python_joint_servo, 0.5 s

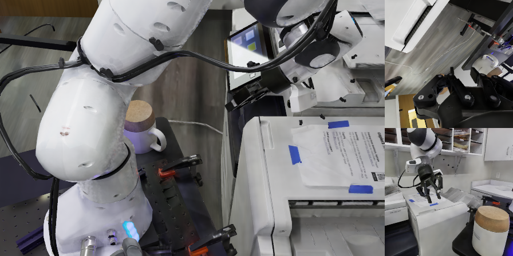R joints -25 32 39 -126 7 118 -102, 354 188 108, -62 26 -74, -76 -43 49, 45. Camera -11 -460 839, 24 63 -74, 93 -36 0
arm.servo_j([-0.437, 0.558, 0.678, -2.205, 0.115, 2.052, -1.774])
arm.gripper.move(0.045)

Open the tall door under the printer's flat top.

arm.servo_j([-0.166, 0.347, 0.459, -2.511, -0.024, 2.733, -1.071])
arm.gripper.move(0.046)
